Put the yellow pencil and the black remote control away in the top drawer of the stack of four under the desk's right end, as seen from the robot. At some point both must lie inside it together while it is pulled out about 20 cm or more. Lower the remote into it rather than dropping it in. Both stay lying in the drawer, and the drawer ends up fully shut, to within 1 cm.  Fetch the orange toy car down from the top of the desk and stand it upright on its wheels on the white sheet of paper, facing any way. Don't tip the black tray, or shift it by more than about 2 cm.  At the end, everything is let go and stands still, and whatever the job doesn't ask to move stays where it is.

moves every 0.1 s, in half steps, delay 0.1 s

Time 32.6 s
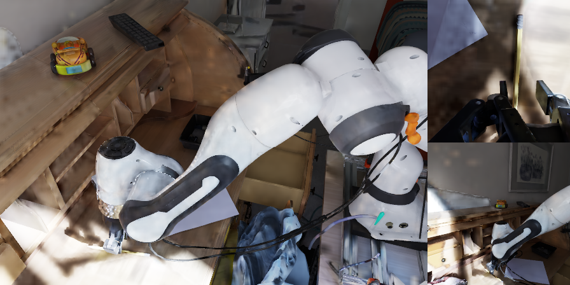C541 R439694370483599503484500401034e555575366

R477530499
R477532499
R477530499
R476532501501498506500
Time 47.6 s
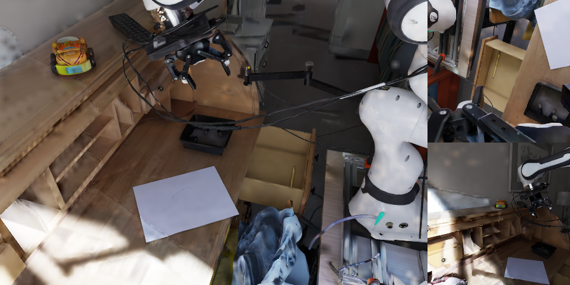C541 R500603424544590504410544499083e583541390

R387350547514452518500e402558498
R381386576513448525500
R376412599512446529500
R375452627511446535500
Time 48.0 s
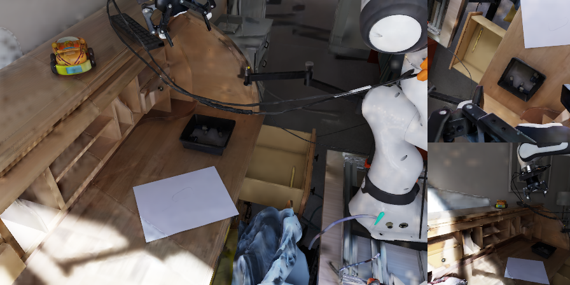C541 R487580432530594514408532479083e576545392

R368478646508444543500
R370500650506446544500
R375510646503448544500
R386522617504458535500
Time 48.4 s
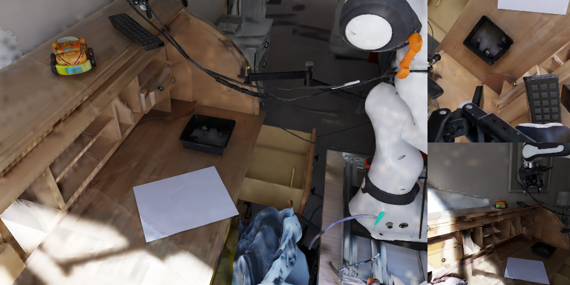C541 R472575453505598520411514456083e573546397

R394530594504466528500
R395538566504476519500
R393544553506482513500
R397542544509486508500
